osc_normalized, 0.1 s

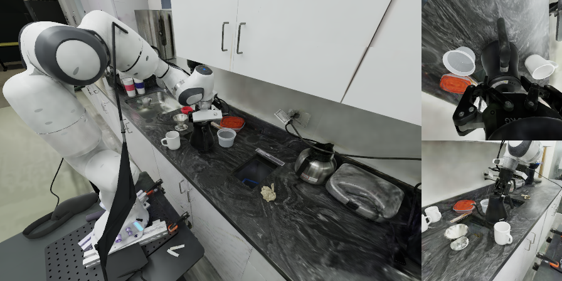R 500 124 167, 16 29 -94, -86 50 1, 84. Camera 3 -516 661, 53 60 -60, 75 -66 1

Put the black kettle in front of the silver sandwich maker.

[0.000, 0.000, 0.000, 0.000, 0.000, 0.000, 0.00]
